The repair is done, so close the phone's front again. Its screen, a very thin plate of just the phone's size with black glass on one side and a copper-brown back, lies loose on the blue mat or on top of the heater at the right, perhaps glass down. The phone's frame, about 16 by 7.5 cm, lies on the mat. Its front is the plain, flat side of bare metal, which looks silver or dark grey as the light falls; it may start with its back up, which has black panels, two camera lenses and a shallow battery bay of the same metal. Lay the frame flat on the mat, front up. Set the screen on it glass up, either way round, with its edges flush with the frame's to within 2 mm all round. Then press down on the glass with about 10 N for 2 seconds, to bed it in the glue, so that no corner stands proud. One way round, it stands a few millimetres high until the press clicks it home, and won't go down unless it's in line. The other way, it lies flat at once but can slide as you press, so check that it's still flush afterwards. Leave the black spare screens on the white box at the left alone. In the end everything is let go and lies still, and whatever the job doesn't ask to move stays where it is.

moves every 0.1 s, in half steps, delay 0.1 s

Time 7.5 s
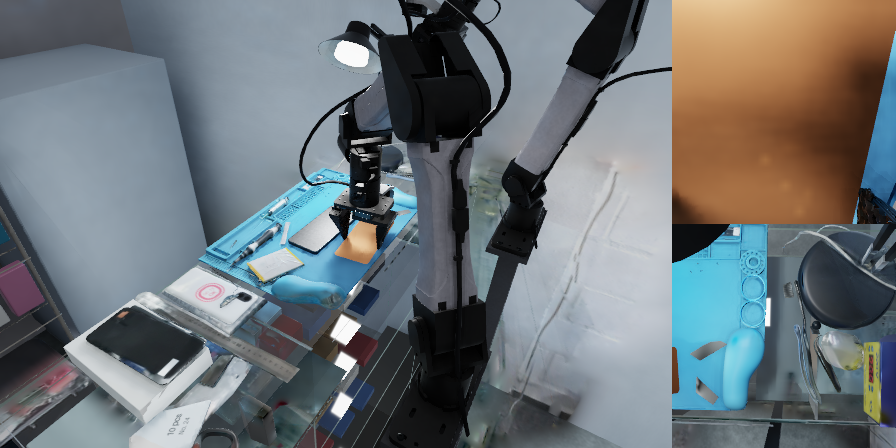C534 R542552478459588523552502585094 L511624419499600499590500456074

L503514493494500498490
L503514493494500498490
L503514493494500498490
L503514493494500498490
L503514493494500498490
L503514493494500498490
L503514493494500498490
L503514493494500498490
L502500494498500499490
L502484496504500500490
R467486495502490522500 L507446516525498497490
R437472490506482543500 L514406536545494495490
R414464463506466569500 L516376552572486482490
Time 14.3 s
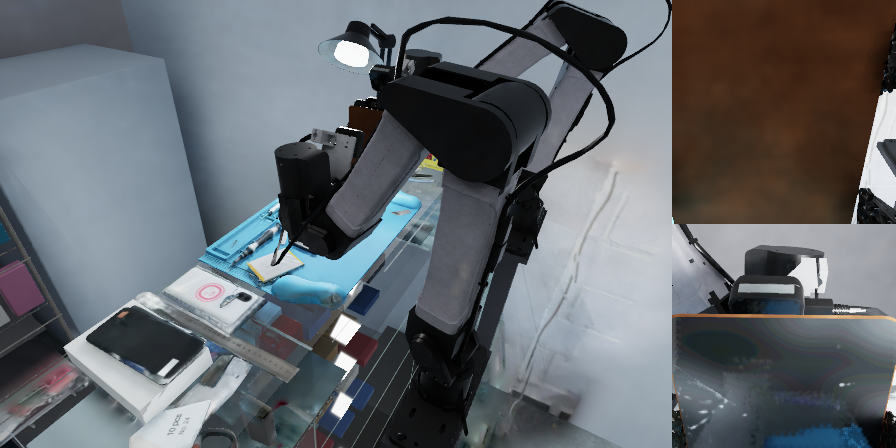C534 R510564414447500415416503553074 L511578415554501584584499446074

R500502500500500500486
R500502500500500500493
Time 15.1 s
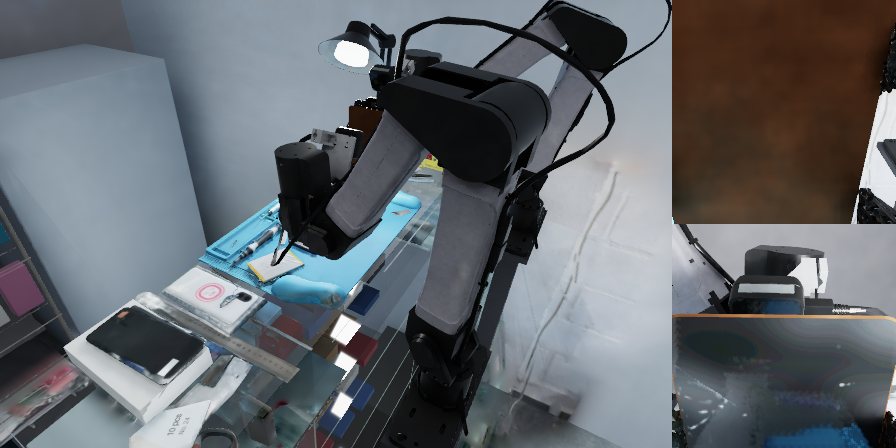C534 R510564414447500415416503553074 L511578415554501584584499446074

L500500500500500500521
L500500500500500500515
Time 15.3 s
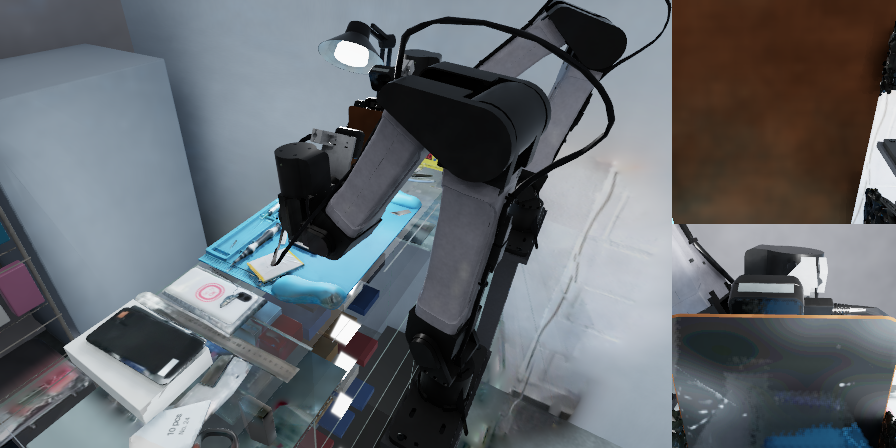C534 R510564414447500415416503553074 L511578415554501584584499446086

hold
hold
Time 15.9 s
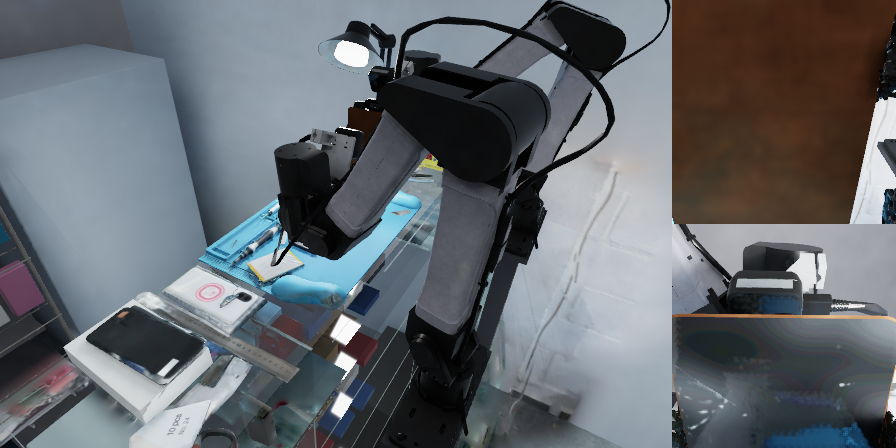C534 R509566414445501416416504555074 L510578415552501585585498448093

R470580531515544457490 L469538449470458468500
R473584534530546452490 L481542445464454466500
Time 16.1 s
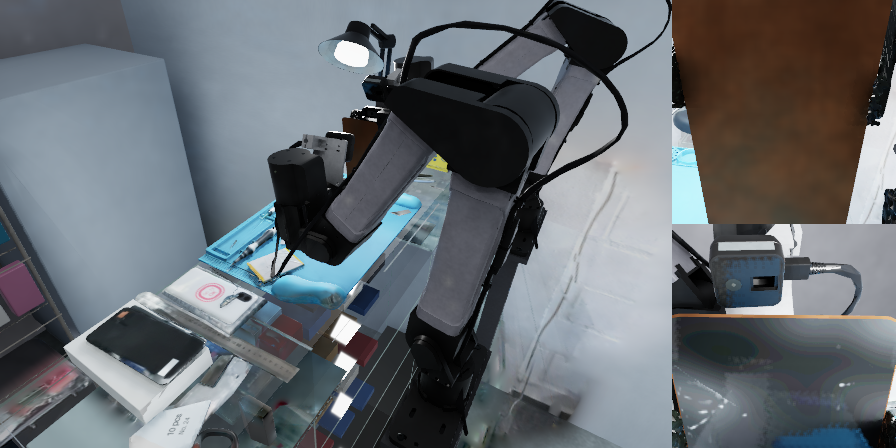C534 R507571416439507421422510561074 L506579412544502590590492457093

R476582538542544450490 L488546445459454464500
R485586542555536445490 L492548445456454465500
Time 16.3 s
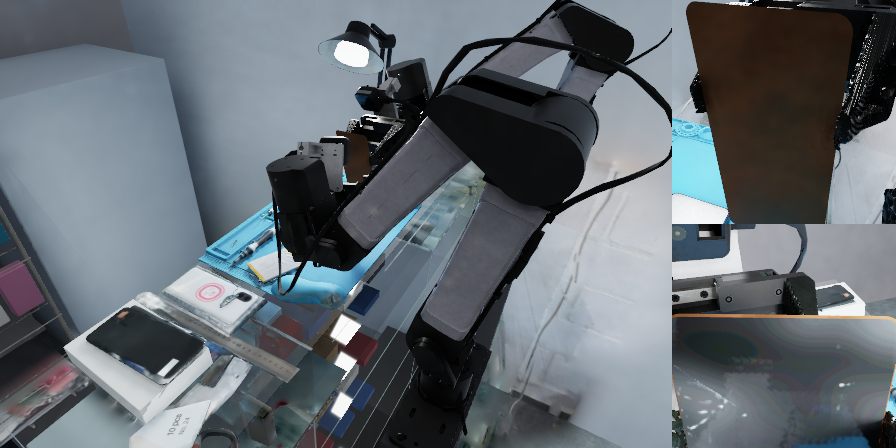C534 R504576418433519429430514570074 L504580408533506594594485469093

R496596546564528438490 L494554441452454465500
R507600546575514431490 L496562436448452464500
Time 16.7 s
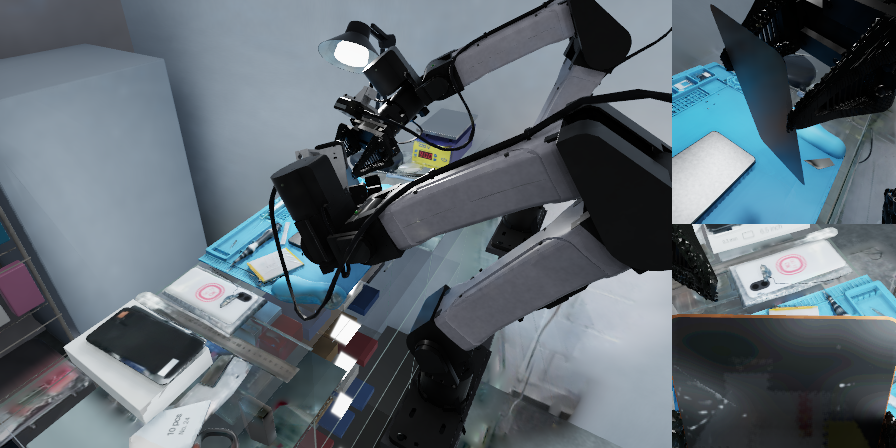C534 R499585423434554449442506581074 L501583400510522597596471497093

R526610547584482422490 L492552413430448470500
R524602547581472423490 L493548396423446473500
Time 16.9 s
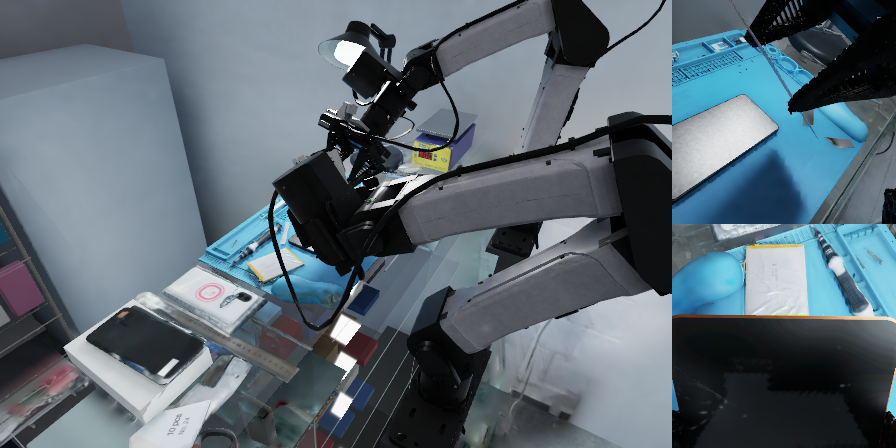C534 R497592425446574460441500581074 L499585395499536593593466514093

R521596543576466425490 L497546380414442474500
R516584535564464433490 L501538371408446476500
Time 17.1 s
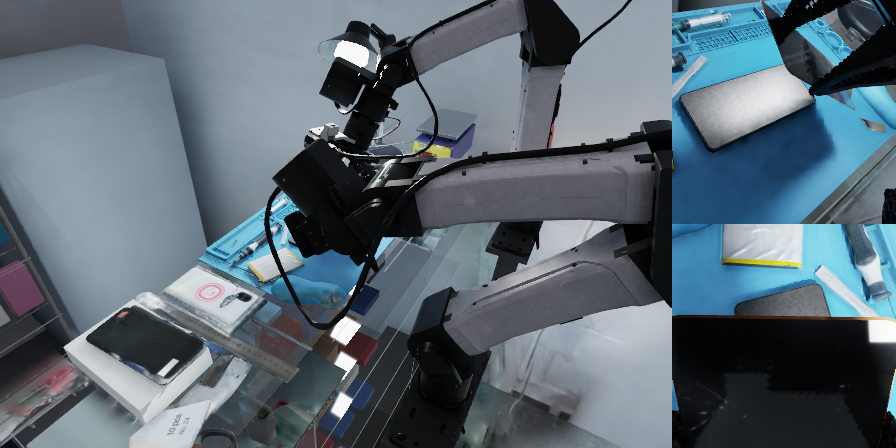C534 R494599427461588473435495576074 L496586389487552585588466534093

R516574530555464438490 L506530364403448478500
R516556524544470451490 L509520372409458480500
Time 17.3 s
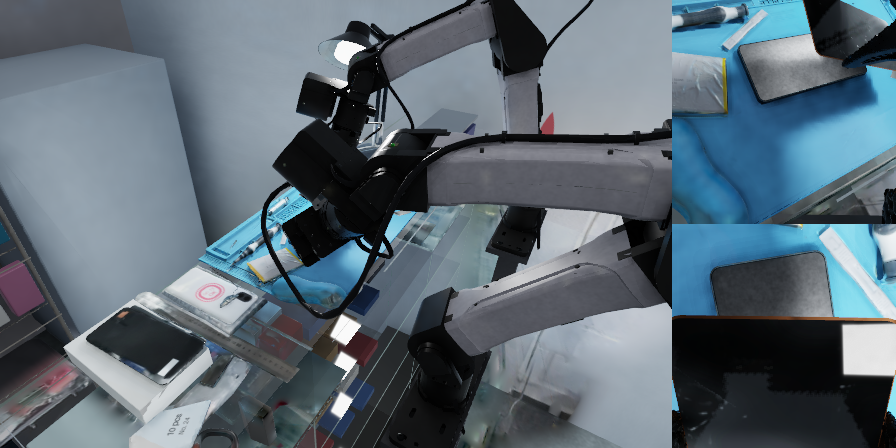C534 R491606428476596484427493568074 L494587380478568570581473552093

R516544519534476458490 L511512382413466480500
R517538507522484466490 L514512406428476480500
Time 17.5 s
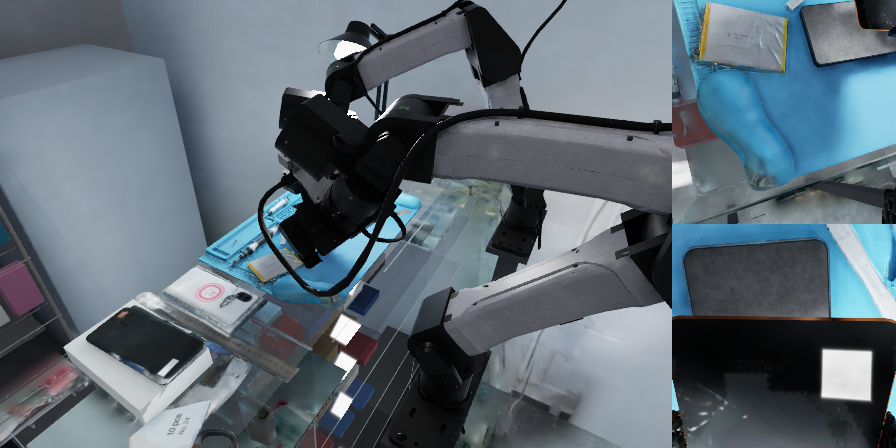C534 R489611429485599492422493562074 L493585372472581551574484565093

R510538497516490472490 L512506427442482483500
R514538493510494476490 L513504447460488488500
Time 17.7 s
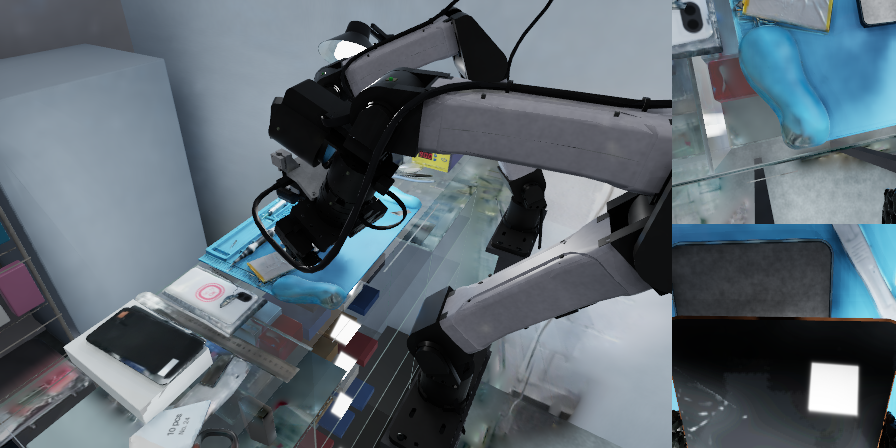C534 R487613429489599496419494559074 L492586367474590535570493571093

R519536490507496477490 L513500462473492491500
R525522497506498481490 L514498476483494493500
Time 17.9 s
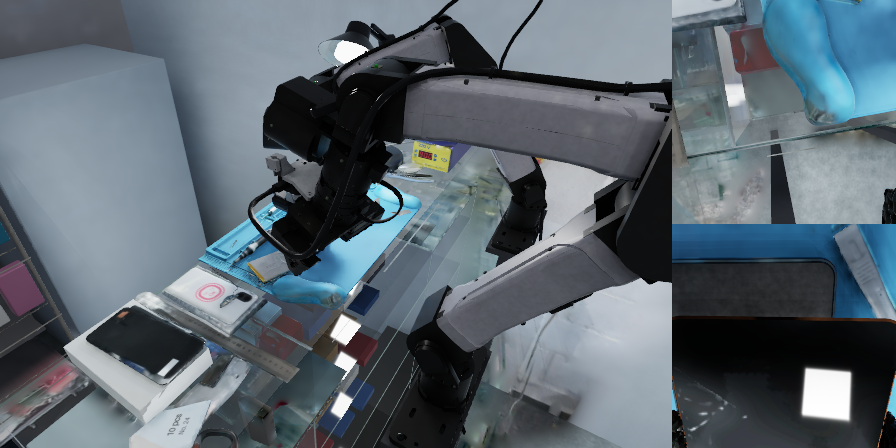C534 R485616428492600498418495557074 L492586364476594525569498573093

R527512502505498483490 L515500484490496494500
R528506505504500484490 L515500489495498496500
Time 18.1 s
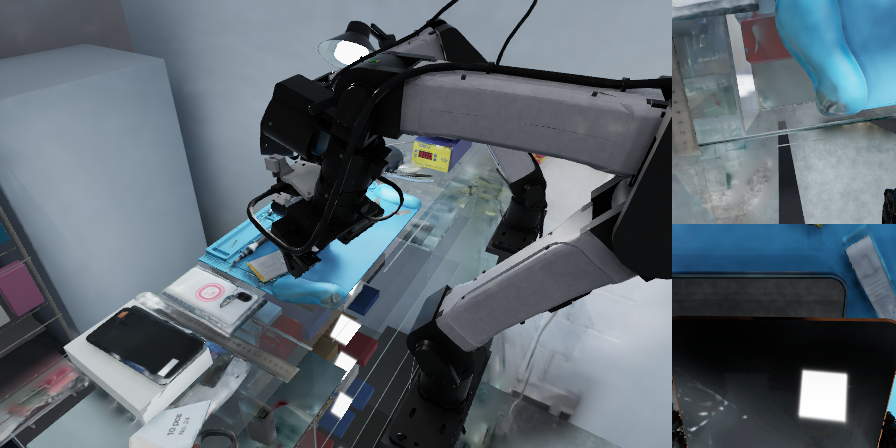C534 R485618427493600498418496556074 L492586362476595521568501573093

R527504507504500484490 L515500491
R529506508504500484490 L514498493
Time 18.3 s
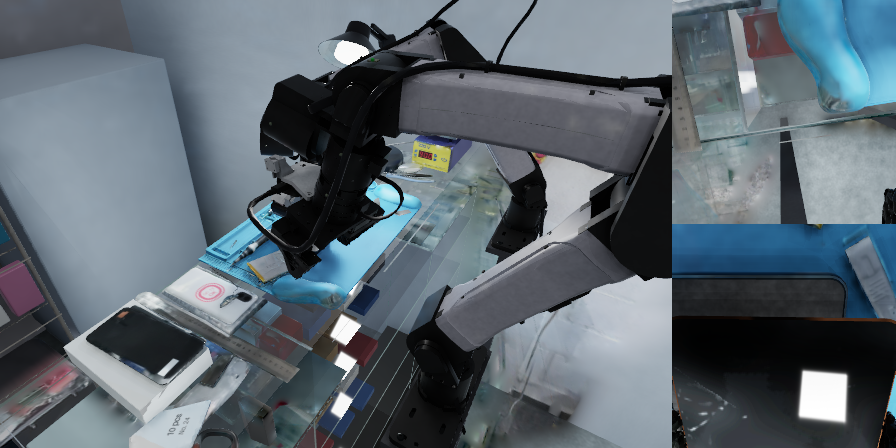C534 R485618427493600498418495556074 L492586362477595520568501573093

R529506508504500484490 L511498494
R528508505503500486490 L508496497
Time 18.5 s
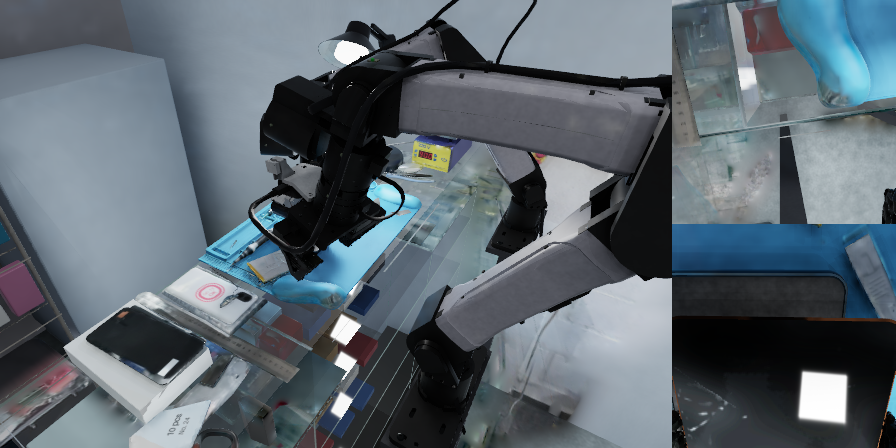C534 R485618427494600499417496556074 L493587361478596519568501574093

R523506503503500488490 L504496500
R514502502501500492490
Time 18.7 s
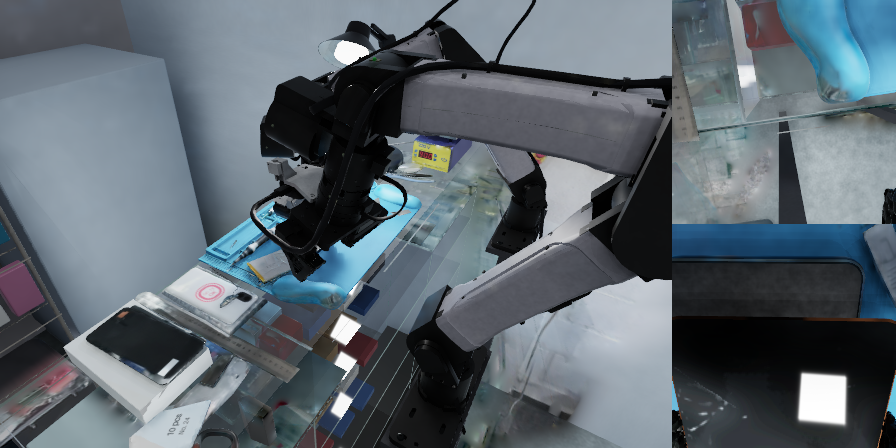C534 R487618427497600499417498556074 L493586361478596519567501574093

R508500501
hold
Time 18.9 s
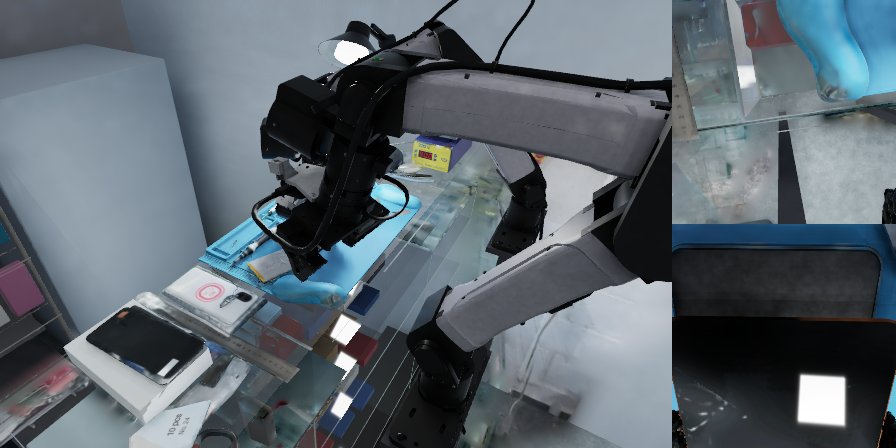C534 R488618427500600500417500556074 L494586361478596519567501574093

hold
hold
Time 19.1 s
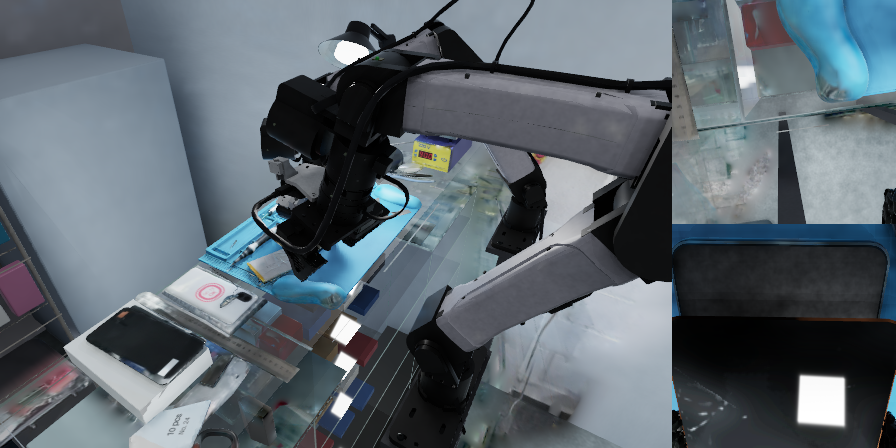C534 R489618427500600500417500556074 L494586361478596519567501574093

hold
R498504495498502499490
R496508488499502497490
R492514482
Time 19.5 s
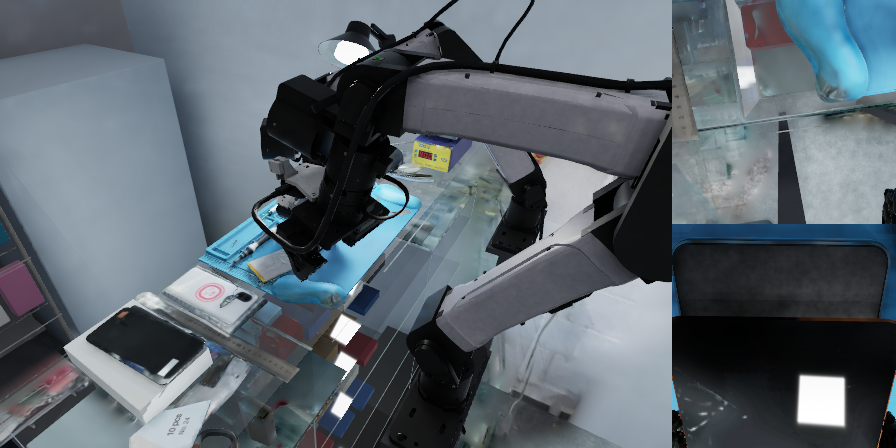C534 R489618427500600500417500556074 L494586361478596519567501574093

R487516478
R490514481
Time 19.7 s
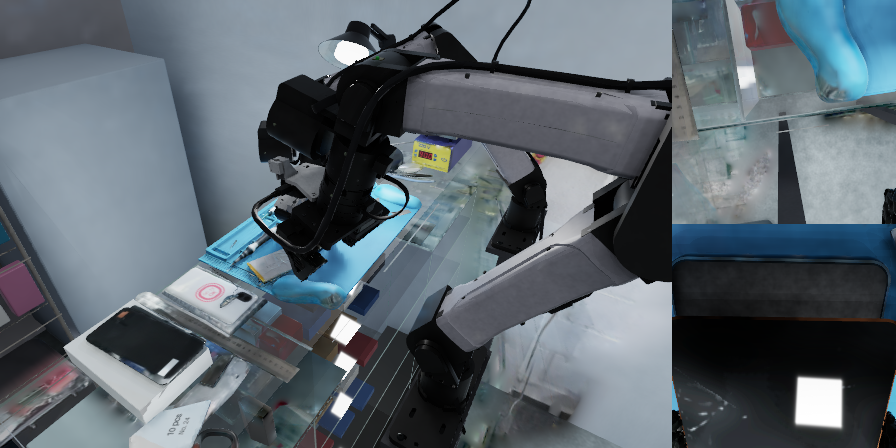C534 R488620426501600500417501555074 L494586361478596519567501574093

R491510485499502497490
R497506492
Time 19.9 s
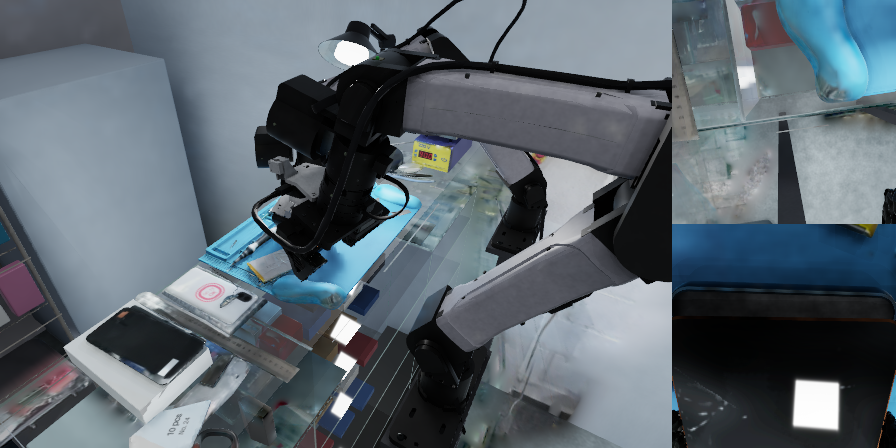C534 R487621425502600500416501555074 L494586361478596519567501574093

R498504495
R502502496
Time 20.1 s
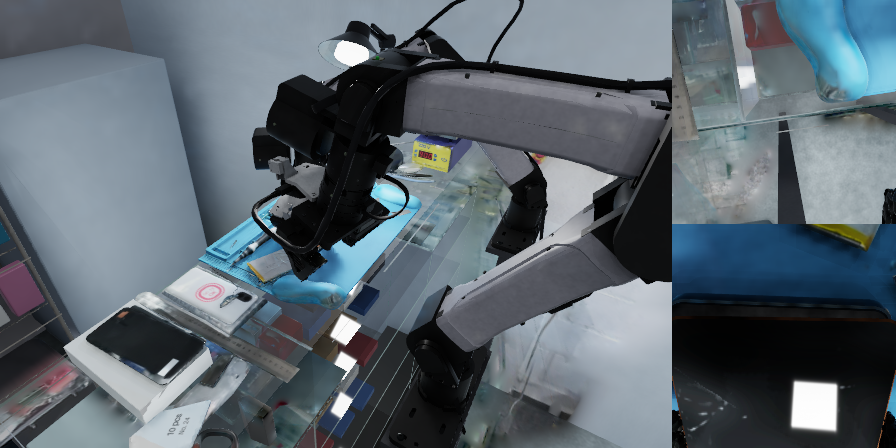C534 R486621424502600500416501554074 L494586361478596519567501574093

R502502496
R502502496
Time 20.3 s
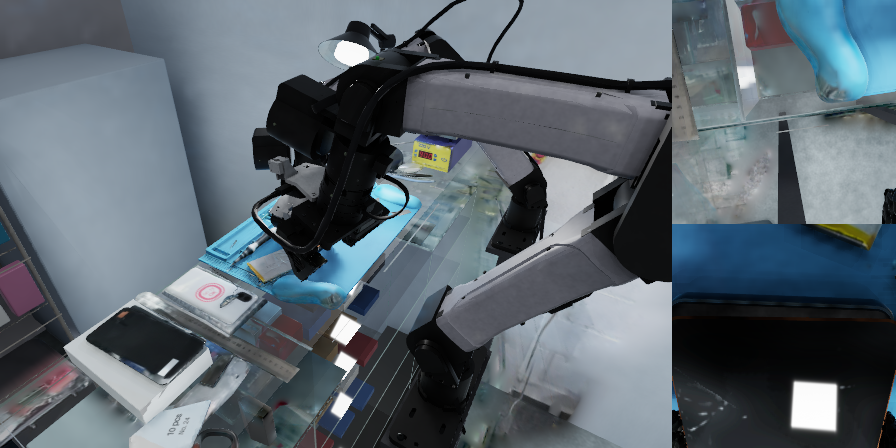C534 R486621424502600500416502554074 L494586361478596519567501574093

R502502496
R502502496
hold
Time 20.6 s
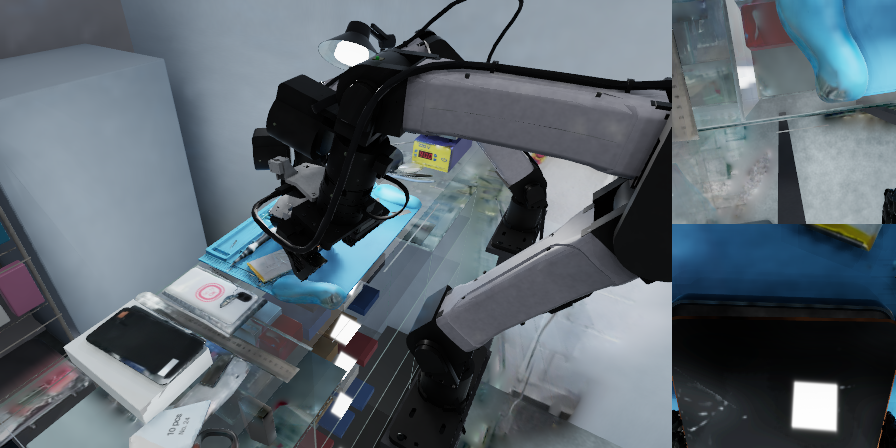C534 R486621424502600500416502555074 L494586361478596519567501574093

hold
hold
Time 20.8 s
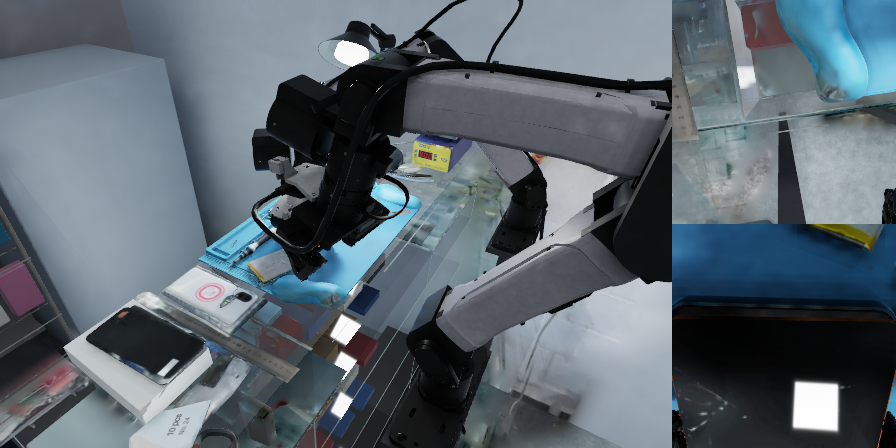C534 R486621424502600500417502555074 L494586361478596519567501574093

hold
hold
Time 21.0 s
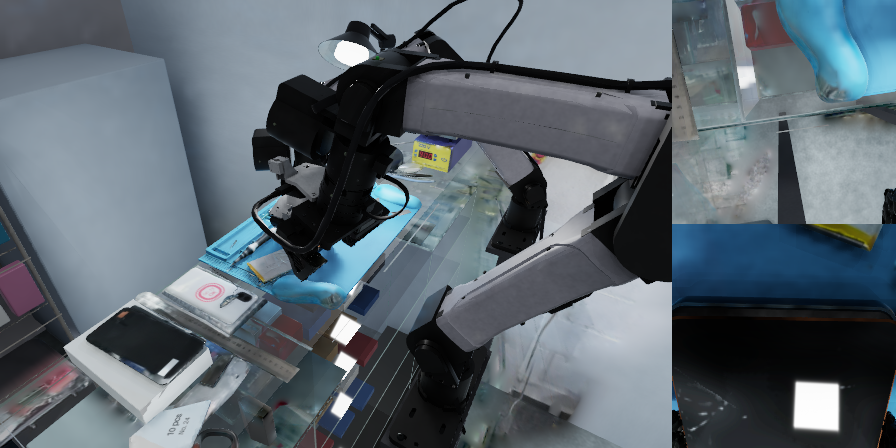C534 R486621424502600500417502556074 L494586361478596519567501574093

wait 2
R501492498
R499486497
R499486497
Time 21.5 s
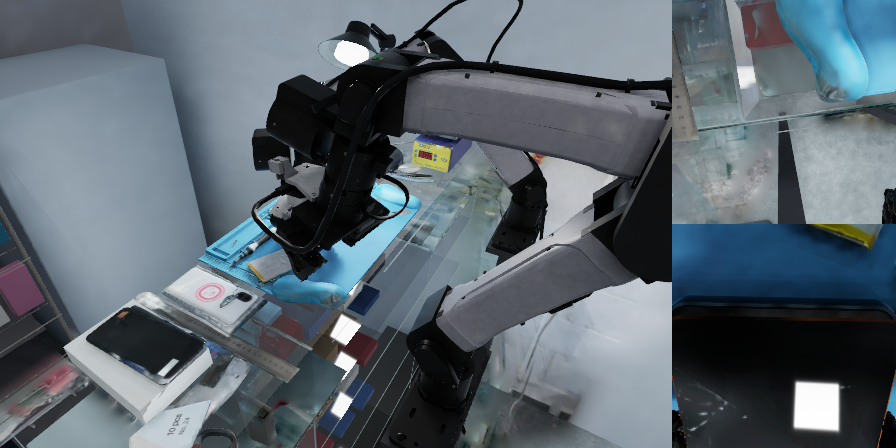C534 R486621424502600500417502556074 L494586361478596519567501574093

R501490498
R503500499500502500490
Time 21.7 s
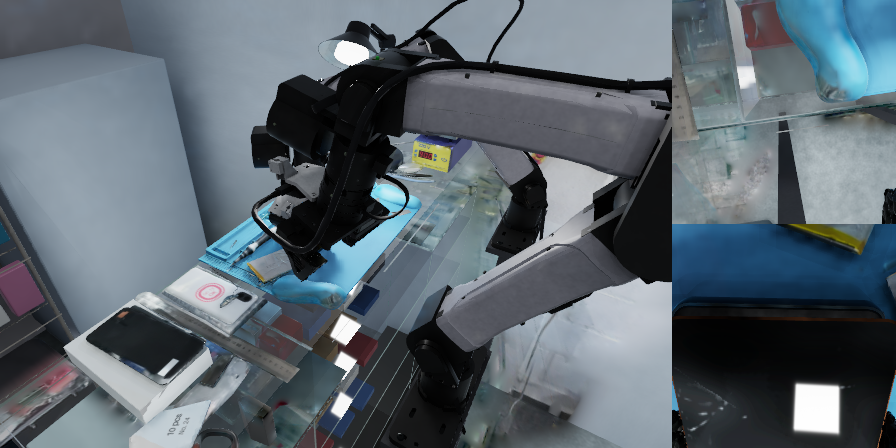C534 R486620424502600500417502556074 L494586361478596519567501574093

R500506500
R500508500
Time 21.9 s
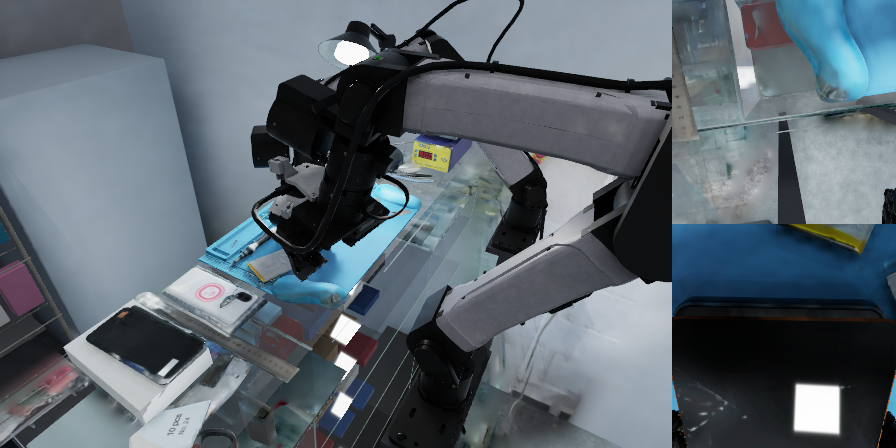C534 R486620424502600500417502556074 L494586361478596519567501574093

R503512499
R503512499
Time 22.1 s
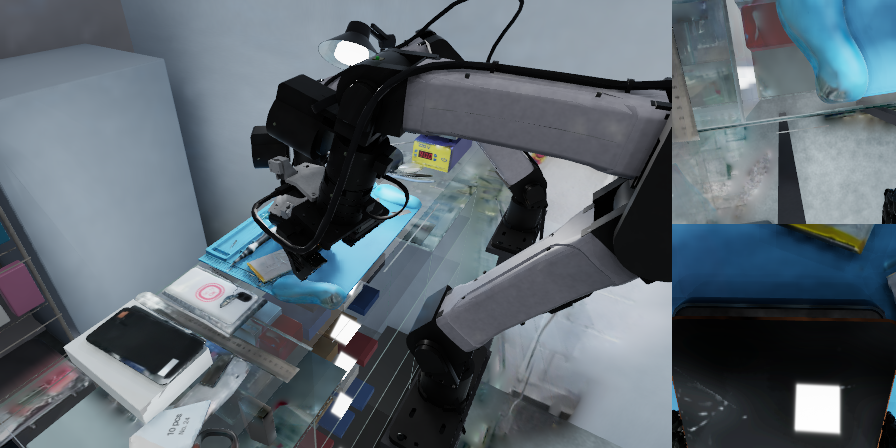C534 R486620424502600500417502556074 L493586361478596519567501574093

R503510499
R502510501
R502510501
R502510501
R502510501
R502510501
R500506500
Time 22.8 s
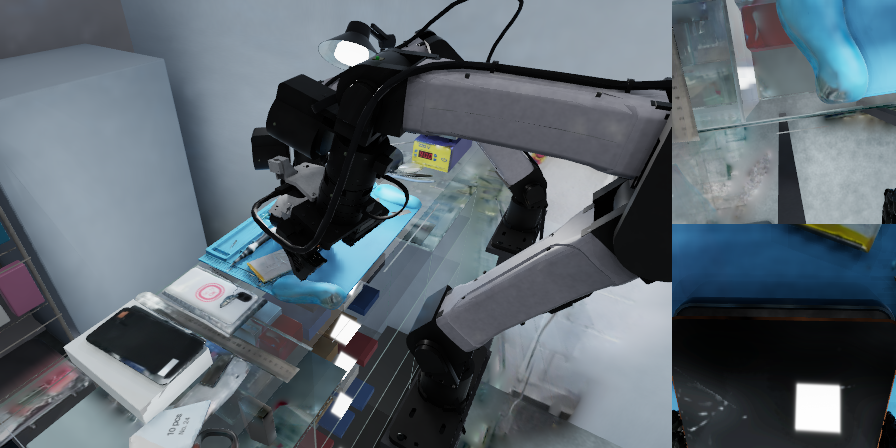C534 R487621424503600500418502557074 L493586361478596519567501574093

hold
R496498500
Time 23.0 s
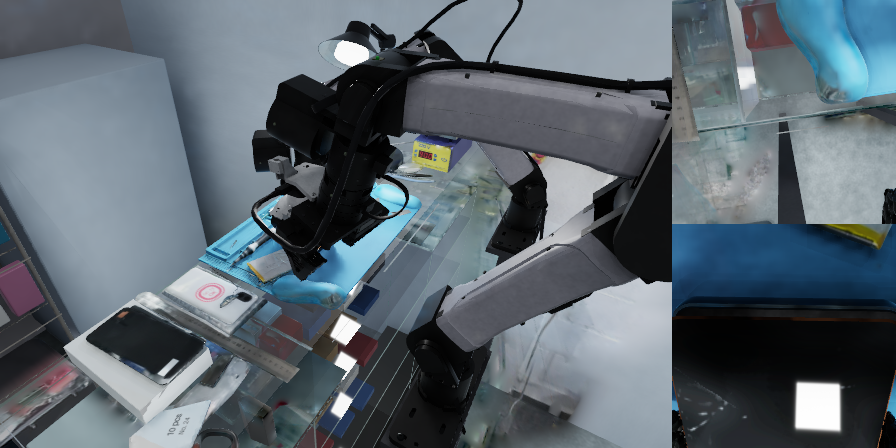C534 R487622424503600500418503557074 L493586361478596519567501574093

hold
hold
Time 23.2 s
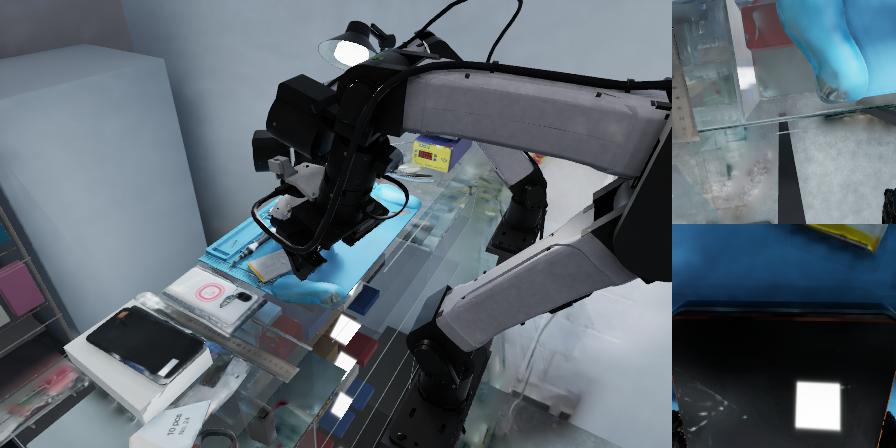C534 R487622424503600500418502557074 L493586361478596519567501574093

hold
hold
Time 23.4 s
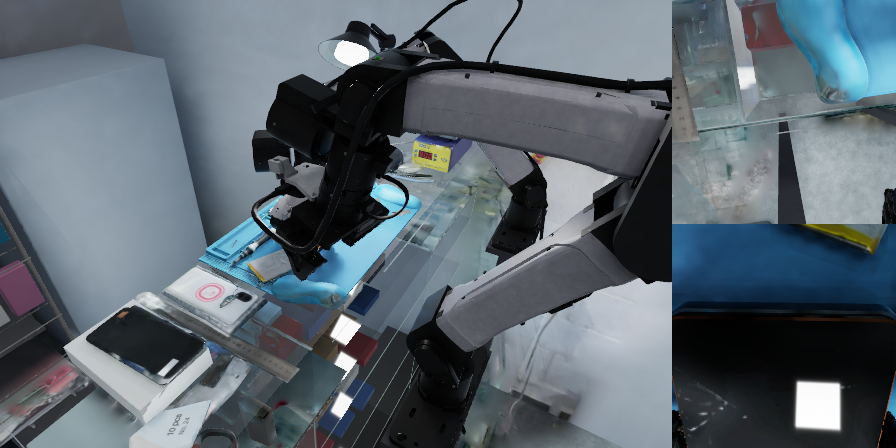C534 R486622424502600500418502557074 L493586361478596519567501574093

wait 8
R500498500500500500515
R500498500500500500515
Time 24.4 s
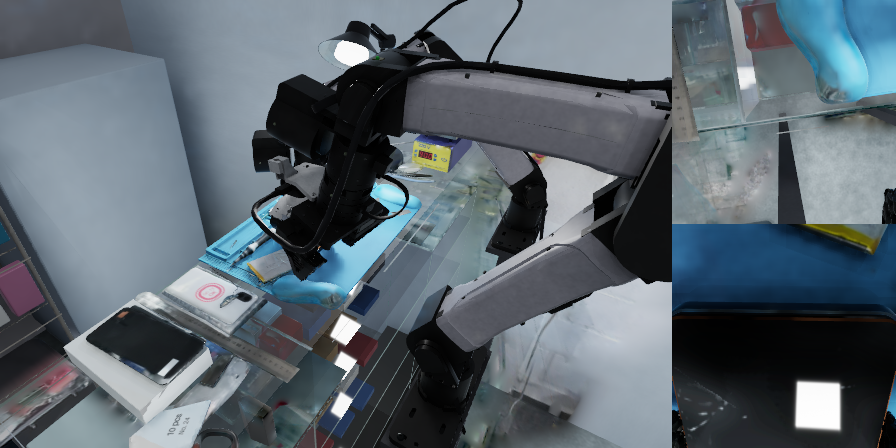C534 R486622424502600500418502557075 L493586361478596519567501574093

R500498500500500500511
hold
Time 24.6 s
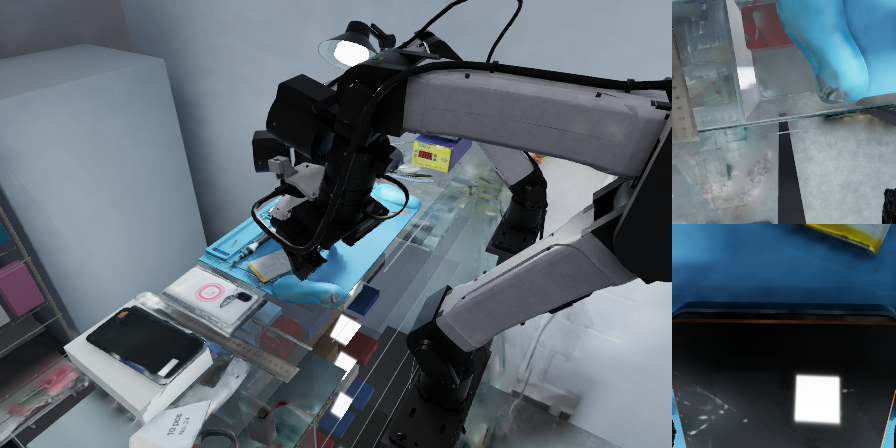C534 R487622423503600500418502557087 L493586361478596519567501574093

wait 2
R498484499500500504500
R498468499499500508500
R498460499501500509500
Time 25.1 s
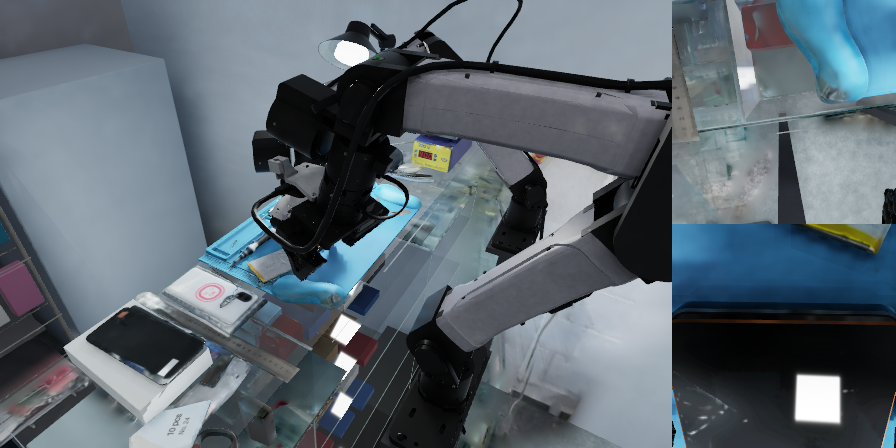C534 R487622424503600500418502557087 L493586361478596519567501574093

R496454500499500513500
R510462508499498502500
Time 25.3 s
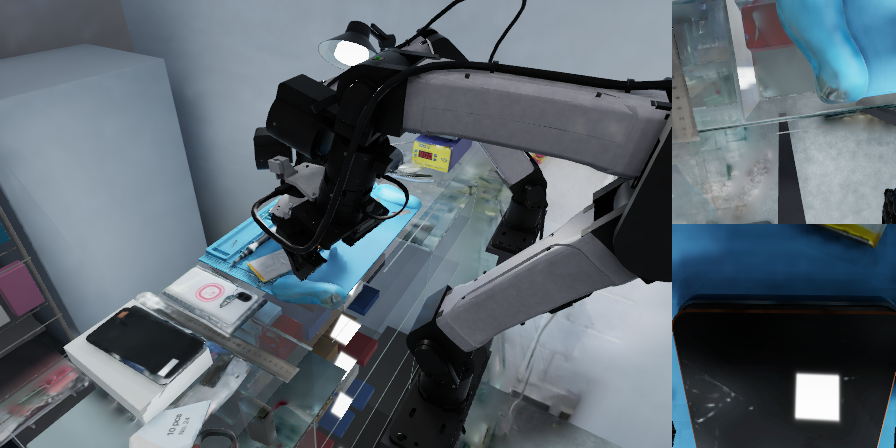C534 R487620424501600500418501557087 L493586361478596519567501574093

R528476516502496490500
R540486525501496481460
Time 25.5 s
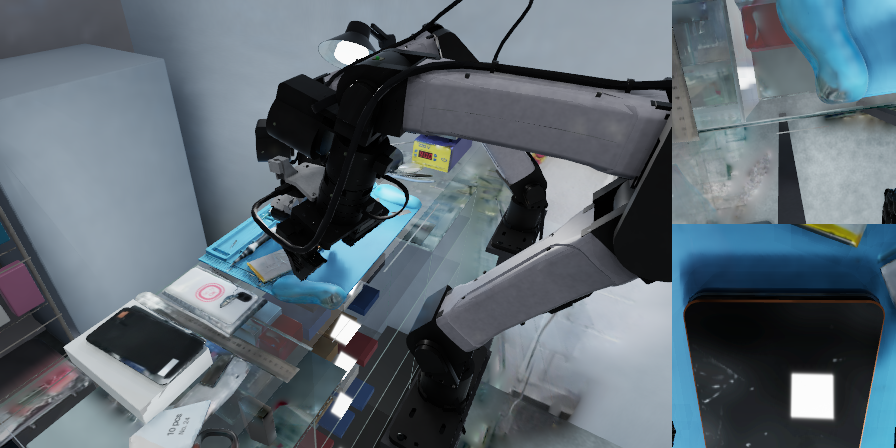C534 R487617424499600500417500556087 L493586361478596519567501574093

R544486531502496475460
R538486539501496477460
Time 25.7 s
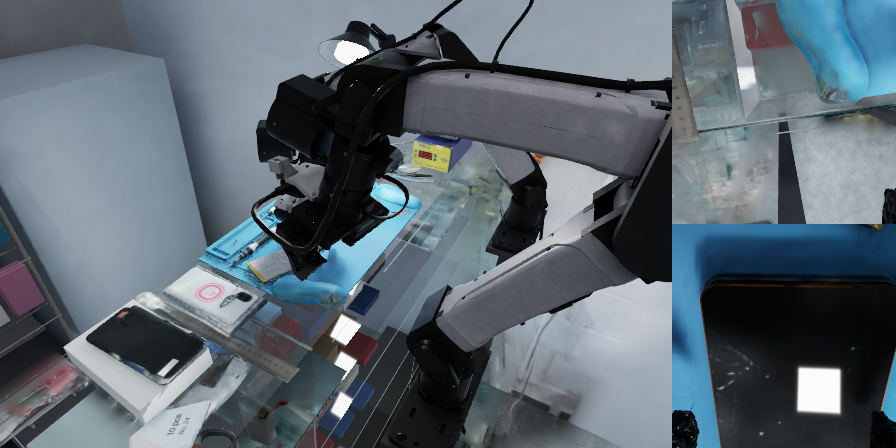C534 R489617424503600500417503556059 L493586361478596519567501574093

R528486542500498478460
R522502535501498481461
